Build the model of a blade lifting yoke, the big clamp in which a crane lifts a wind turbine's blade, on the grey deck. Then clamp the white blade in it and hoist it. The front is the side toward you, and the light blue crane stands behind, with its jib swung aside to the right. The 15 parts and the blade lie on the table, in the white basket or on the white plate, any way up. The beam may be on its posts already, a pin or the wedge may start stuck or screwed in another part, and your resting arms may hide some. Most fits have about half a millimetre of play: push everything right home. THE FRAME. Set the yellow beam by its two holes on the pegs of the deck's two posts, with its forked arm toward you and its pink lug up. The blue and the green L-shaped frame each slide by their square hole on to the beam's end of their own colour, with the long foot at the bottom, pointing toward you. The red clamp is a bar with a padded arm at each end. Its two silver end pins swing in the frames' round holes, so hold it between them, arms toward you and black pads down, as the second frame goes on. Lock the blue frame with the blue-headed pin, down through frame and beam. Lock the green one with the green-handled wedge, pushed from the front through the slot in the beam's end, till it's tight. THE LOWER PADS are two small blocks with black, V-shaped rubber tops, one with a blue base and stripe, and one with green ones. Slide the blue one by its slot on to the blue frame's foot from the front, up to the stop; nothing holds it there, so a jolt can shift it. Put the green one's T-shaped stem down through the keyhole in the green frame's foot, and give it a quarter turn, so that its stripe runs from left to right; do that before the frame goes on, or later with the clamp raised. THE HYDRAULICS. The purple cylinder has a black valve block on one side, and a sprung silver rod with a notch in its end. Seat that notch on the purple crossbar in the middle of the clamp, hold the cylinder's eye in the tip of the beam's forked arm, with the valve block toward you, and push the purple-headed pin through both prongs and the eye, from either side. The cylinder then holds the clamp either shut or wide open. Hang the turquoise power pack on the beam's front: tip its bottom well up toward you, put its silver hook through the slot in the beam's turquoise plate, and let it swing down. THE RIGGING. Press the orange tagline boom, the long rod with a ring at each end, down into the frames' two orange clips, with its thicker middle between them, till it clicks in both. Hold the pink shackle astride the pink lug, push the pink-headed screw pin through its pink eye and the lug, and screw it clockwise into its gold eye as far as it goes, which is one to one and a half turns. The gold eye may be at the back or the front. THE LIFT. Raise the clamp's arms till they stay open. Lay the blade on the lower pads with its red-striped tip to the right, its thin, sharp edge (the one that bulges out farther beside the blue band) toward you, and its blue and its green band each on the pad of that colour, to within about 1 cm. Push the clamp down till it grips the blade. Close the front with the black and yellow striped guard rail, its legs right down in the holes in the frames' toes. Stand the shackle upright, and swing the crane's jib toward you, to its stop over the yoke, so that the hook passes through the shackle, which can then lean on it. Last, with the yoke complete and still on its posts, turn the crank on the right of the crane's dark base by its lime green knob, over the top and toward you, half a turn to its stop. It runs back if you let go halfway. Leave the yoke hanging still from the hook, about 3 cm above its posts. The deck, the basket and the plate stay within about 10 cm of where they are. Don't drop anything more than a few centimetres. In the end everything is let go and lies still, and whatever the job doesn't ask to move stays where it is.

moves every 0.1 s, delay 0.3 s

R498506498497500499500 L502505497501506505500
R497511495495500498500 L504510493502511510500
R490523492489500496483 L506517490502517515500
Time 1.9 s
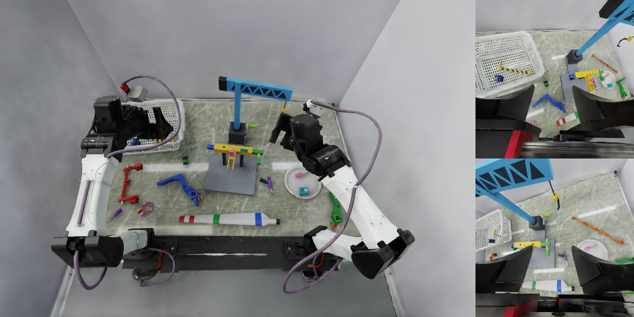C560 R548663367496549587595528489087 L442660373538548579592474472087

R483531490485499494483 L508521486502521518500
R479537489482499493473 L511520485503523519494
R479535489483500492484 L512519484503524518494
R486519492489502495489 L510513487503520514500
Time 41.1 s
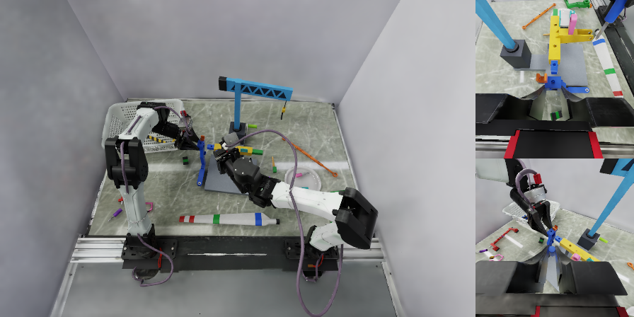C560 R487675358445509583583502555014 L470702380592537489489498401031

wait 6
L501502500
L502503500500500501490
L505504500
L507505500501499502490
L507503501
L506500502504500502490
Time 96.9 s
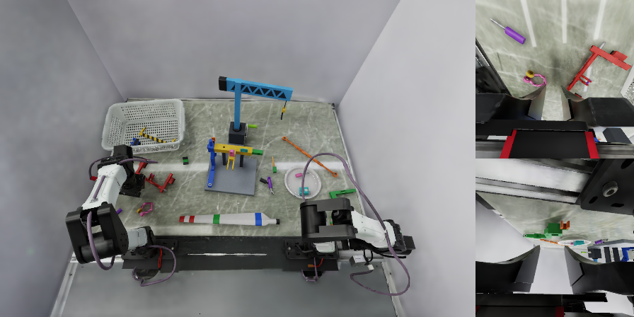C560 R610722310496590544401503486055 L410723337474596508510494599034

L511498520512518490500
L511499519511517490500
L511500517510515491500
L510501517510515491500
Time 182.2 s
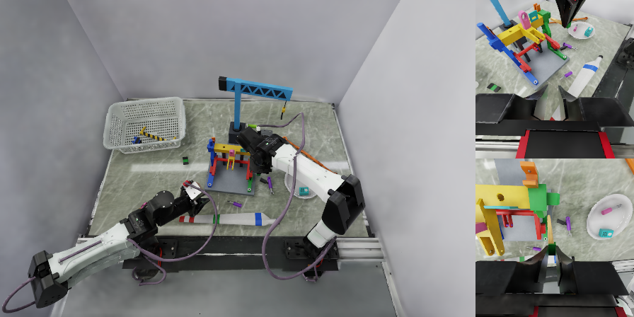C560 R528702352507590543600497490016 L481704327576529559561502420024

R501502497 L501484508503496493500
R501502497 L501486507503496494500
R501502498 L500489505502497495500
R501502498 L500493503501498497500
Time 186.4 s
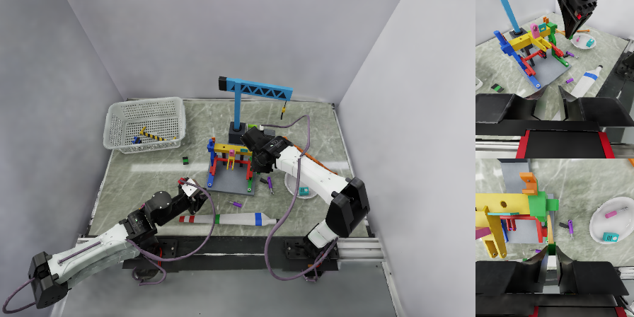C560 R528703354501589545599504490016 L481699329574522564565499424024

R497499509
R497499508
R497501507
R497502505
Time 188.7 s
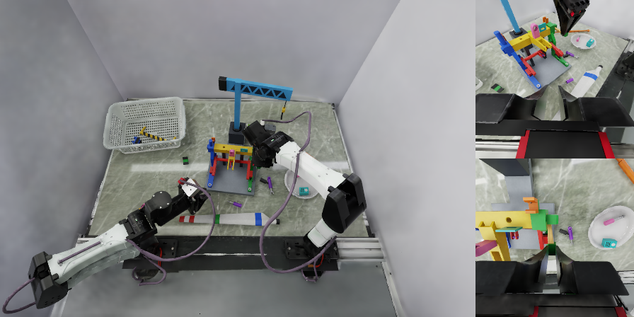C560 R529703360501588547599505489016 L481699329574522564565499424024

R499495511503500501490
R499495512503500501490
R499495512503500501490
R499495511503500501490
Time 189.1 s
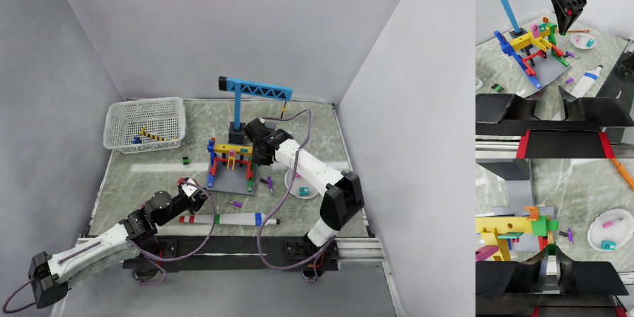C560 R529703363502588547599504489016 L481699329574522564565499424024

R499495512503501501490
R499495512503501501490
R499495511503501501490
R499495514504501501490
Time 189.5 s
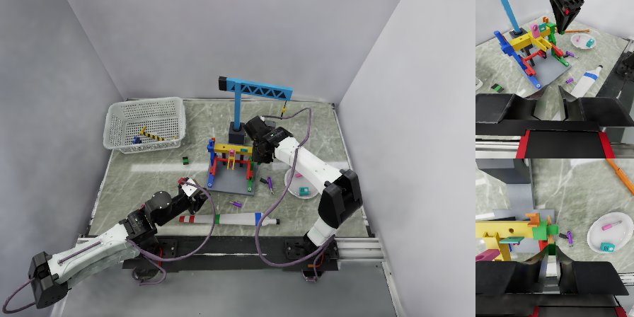C560 R529703365502588547599504489016 L481699329574522564565499424024

R499495516504502502490
R499495515504502502490
R499495517505502502490
R499495519506502502490
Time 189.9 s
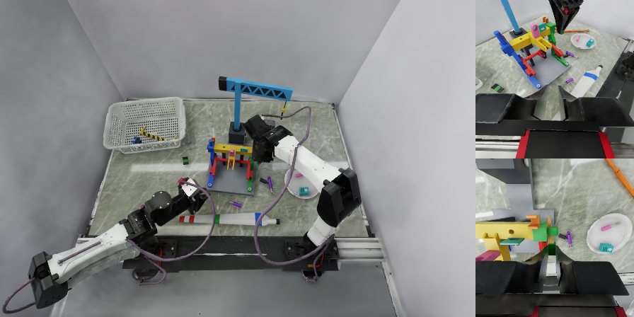C560 R529703365502589546599503490016 L481699329574522564565499424024

R499495519506503502490
R499495518506503501490
R499495518507503501490
R499495518507503502490
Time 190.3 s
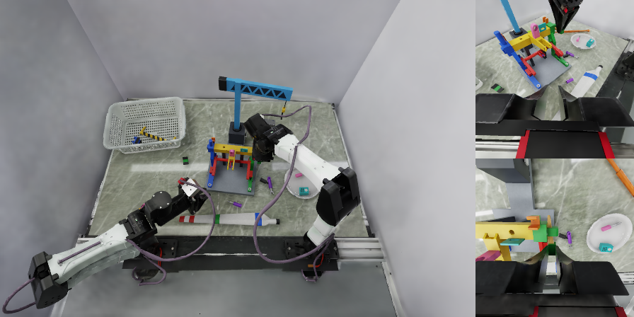C560 R529703366501589545599503490016 L481699329574522564565499424024

R499495518507503502490
R499496518507503502490
R499495519507503502490
R499495518507503502490
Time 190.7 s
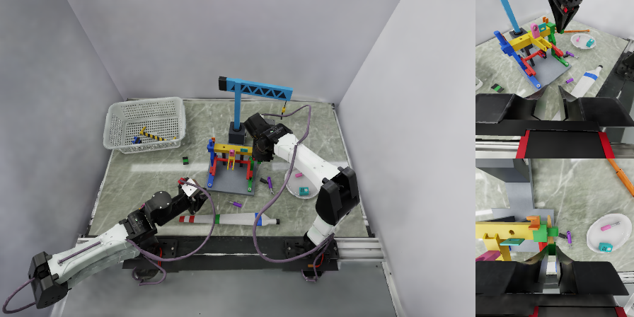C560 R529702366502590544599503490016 L481699329574522564565499424024

R499496515506502502490
R499497512505502501490
R499498509504501501490
R498498506503501501490
R498499503502500501490
R498499501501500501490
R499499501501500500514
R499499502501500500512
R499499502501500501511
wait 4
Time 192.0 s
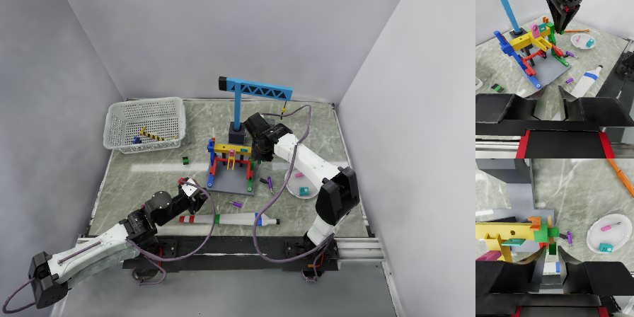C560 R529702366501589545599504491027 L481699329574522564565499424024

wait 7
R502496494499500498500
R504491489498500498500
R505479485498501497500
R504467482
R501457482501500499500
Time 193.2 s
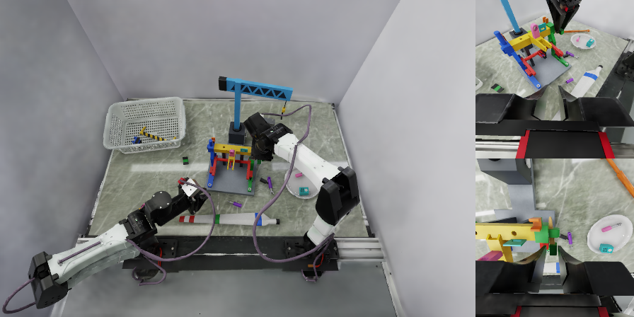C560 R529702366501589545599504490027 L481699329574522564565499424024

R501457481502499500500
R506467474503497500500
R511475471505496501500
R517493468506494501507
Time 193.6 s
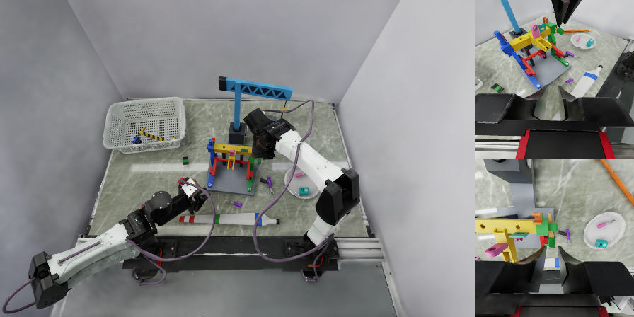C560 R529695364501590544600503491027 L481699329574522564565499424024

R520511468506493500507
R518528476505492499508
R513535485505492499500
R508534492505493500500
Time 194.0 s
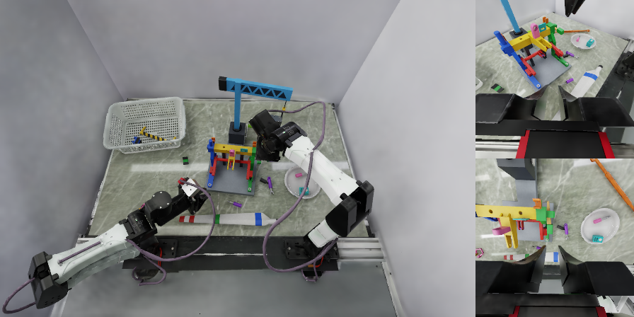C560 R533689357498588548600506495030 L481699329574522564565499424024

R507535496505494501500
R506535499505494501500
R506532501504495501500
R505531502504495501500
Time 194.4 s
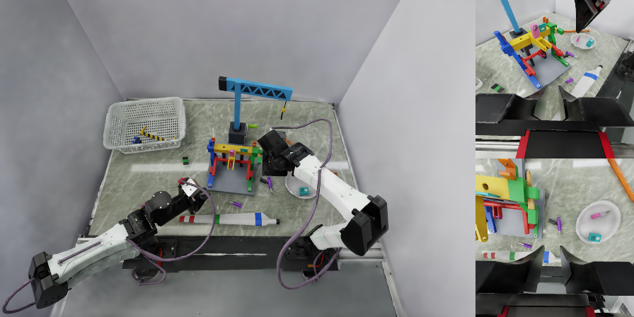C560 R539701349497588548600503501035 L481699329574522564565499424024

R503528503503496501500
R501520503503497501500
R500516504503497501500
R499515505503497501500
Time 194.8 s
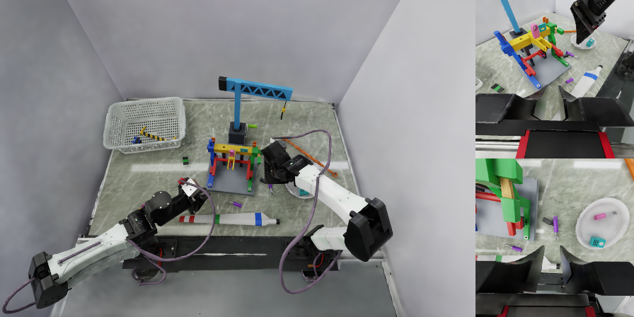C560 R542713347496587548600501506035 L481699329574522564565499424024

R501516503502497501500
R502516502
R501515502
R500514502501498500500
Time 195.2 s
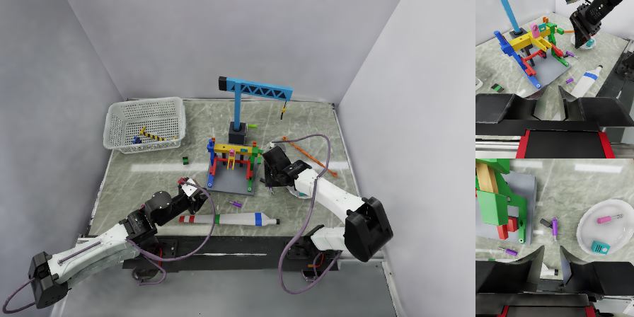C560 R543718348495587550600502508035 L481699329574522564565499424024

R500514501
R500513500
R501514499499498499500
R502514499
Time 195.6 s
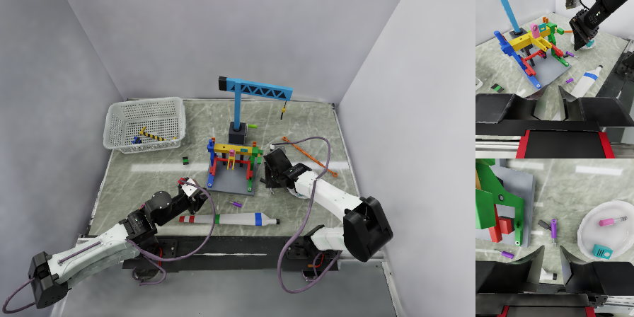C560 R544721349493586551599502510035 L481699329574522564565499424024

R502513498
R502511498
R501508498
R501507498
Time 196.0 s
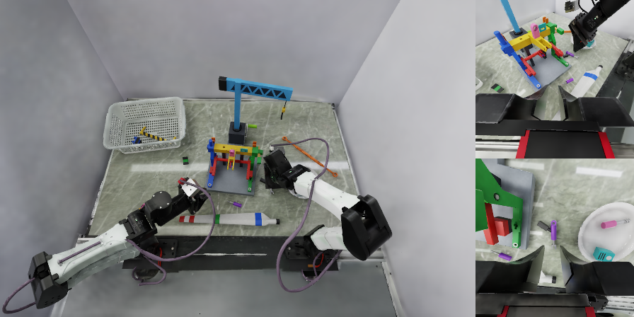C560 R544724349493586551599502511035 L481699329574522564565499424024

R501507497
R501507497
R501506497
R501504498
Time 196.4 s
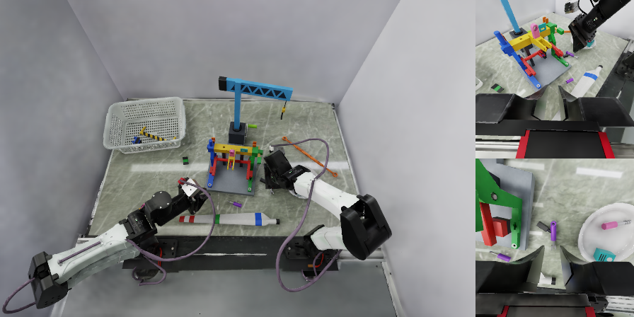C560 R544724350492585551599502512035 L481699329574522564565499424024

hold
hold
hold
hold
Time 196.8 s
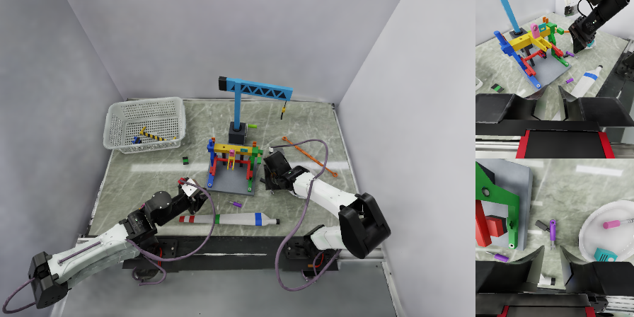C560 R544726349493586550599501512035 L481699329574522564565499424024

R499502502
R498505504501499500500
R498509505
R499513506
R499514506
R499513507
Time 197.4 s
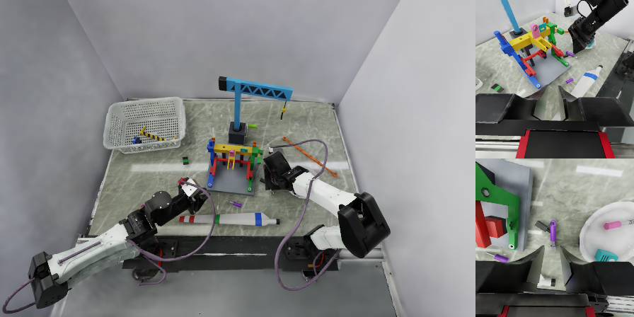C560 R544727349493586550599501512035 L481699329574522564565499424024

R498508506
R498506506
R498506506501500501500
R499508505
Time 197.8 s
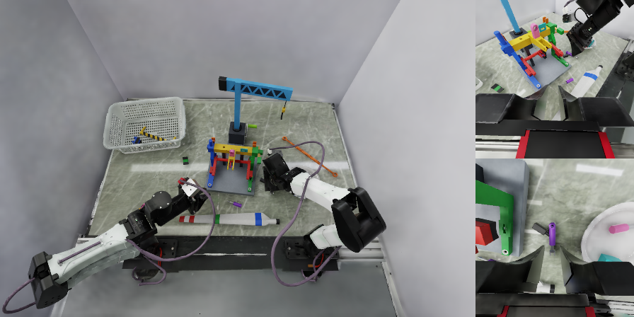C560 R544732350493587550599501513035 L481699329574522564565499424024

R499507504
R499506503
R499505503500500500500
R500504502
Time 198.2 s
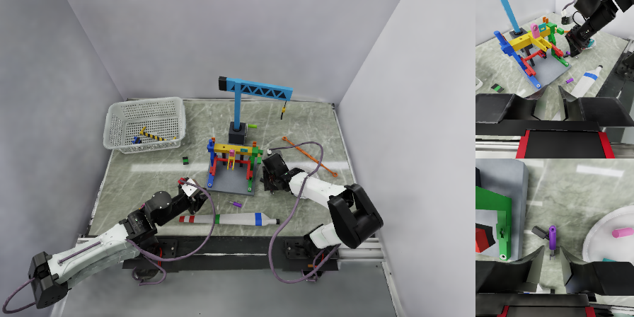C560 R544734351493586550599501513035 L481699329574522564565499424024

R501503501
hold
hold
R500501500500500500464
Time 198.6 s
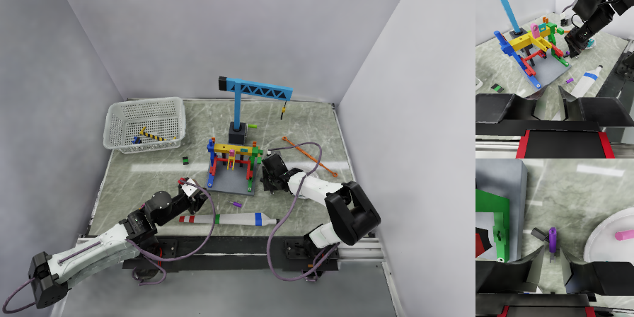C560 R544735352493586550599501513035 L481699329574522564565499424024

R500501500500500500464
R500501500500500500477
R500501500499500500487
R500501500499500500487
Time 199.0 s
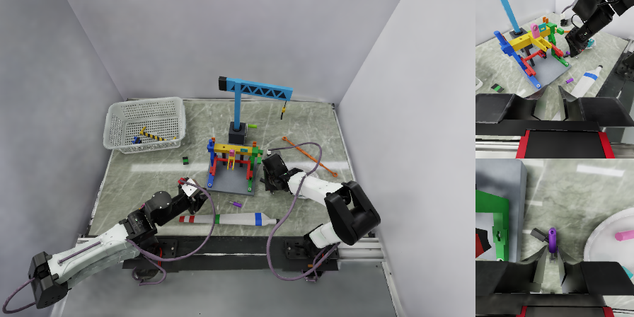C560 R544735352493586550599501513019 L481699329574522564565499424024

R500501500499500500487
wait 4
R502498496499500499490 L502500499497500498500
R503495492498500498490 L503500498493500497500
R502486490499498499490 L507495498486498495500
R502478488 L511490498481498493500
R502473487504493501490 L514485498477497491507
R500470490510490504490 L514486498475496490507
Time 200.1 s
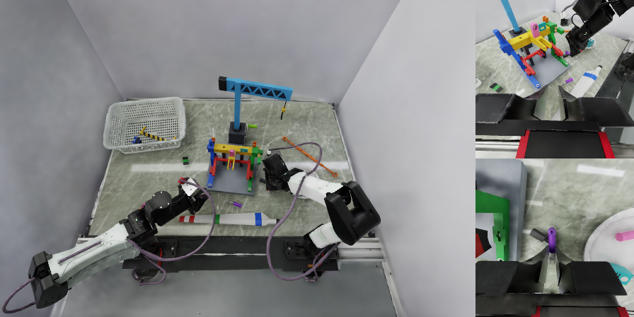C560 R544735352492586550599501513014 L481699329574523563566497425024

R499470487514485506490 L514489497474495491509
R500475481515482506490 L514490498474495491500
R496475480517481507490 L514491498473494492500
R492473483518480508490 L514492499473494492500
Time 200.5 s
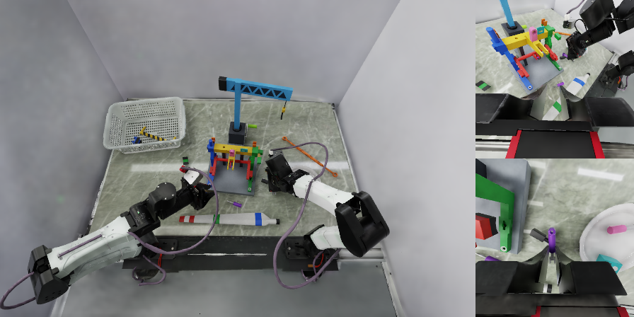C560 R545730349489585552598502517014 L486693329574527561567478429031

R486471486519480509490 L512493499476494493500
R482471487520479509490 L510494500478495493500
R476471488520479508490 L506498498483496495500
R474470489520479509490 L503498498487497496500
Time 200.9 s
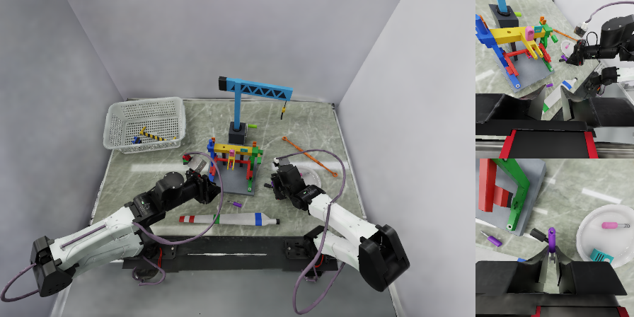C560 R547724342475575561594504533014 L492688330574535558568457440034

R469467492521480509490 L501499497492498498500
R467466495522480510490 L499500497494499499500
R462464496522480511490 L498501498496500500500
R460462498523480512490 L498502498497500501500
